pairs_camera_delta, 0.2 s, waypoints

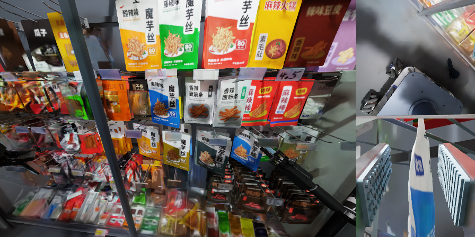R 476 161 617, -56 -66 50, 79 -24 57, 34. L -490 194 345, 2 77 63, 77 -41 49, 84. Base. Camera 502, -1 -93 -38

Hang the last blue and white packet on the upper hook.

R: position x=-10 y=-12 z=+10 grip=-7 | L: position x=+0 y=+0 z=+0
